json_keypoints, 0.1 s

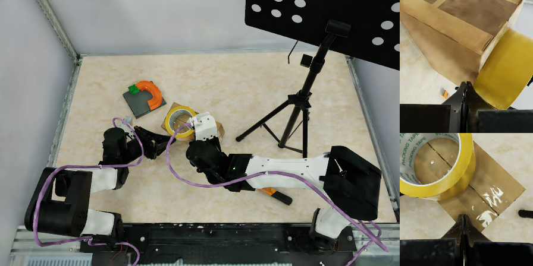R 262 38 135, 87 26 -42, 31 -95 6, 0. L 292 141 105, 67 -68 -31, 26 -17 95, 0. Camera -158 16 950, 48 3 -87, 0 -100 -3
{"right": {"points": [157.5, 6.3, 184.8, 258.7, 47.1, 134.0, 265.0, 28.1, 135.2]}, "left": {"points": [211.9, 222.1, 141.2, 294.6, 138.9, 114.1, 289.4, 142.3, 95.1]}}

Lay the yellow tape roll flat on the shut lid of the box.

{"right": {"points": [151.6, 33.2, 159.6, 259.0, 57.3, 110.6, 261.6, 37.5, 110.8]}, "left": {"points": [217.0, 211.2, 132.6, 304.1, 142.4, 86.0, 296.2, 147.2, 68.3]}}
